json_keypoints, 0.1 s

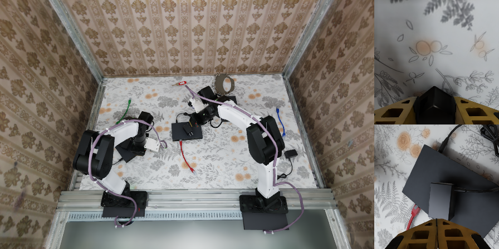R 353 9 102, 7 55 -83, 60 -69 -41, 0. L 240 265 26, 0 15 -99, -100 6 1, 31. Camera -161 -9 975, 50 5 -86, 4 -100 -3
{"right": {"points": [344.2, -56.9, 202.1, 346.7, 15.9, 106.2, 358.7, 2.1, 98.1]}, "left": {"points": [240.0, 246.6, 144.8, 214.4, 266.3, 26.5, 264.9, 263.0, 25.8]}}

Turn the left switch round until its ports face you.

{"right": {"points": [344.1, -56.9, 202.1, 346.6, 15.9, 106.2, 358.6, 2.1, 98.1]}, "left": {"points": [235.2, 252.3, 151.1, 213.6, 275.1, 32.6, 263.5, 270.1, 33.1]}}
